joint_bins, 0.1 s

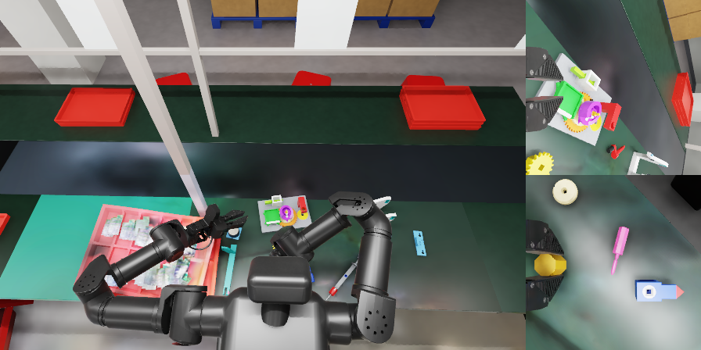R joints -101 -17 125 -132 -40 55 30, 251 -25 29, 0 0 -100, 67 74 -1, 25. L joints -14 84 -35 -132 67 17 -3, 421 137 174, 55 -65 -53, -77 -64 0, 19. Camera -89 12 1319, 53 3 -85, 3 -100 -2

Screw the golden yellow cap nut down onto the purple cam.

126 124 123 124 129 131 133 0 128 128 128 128 128 128 128 46
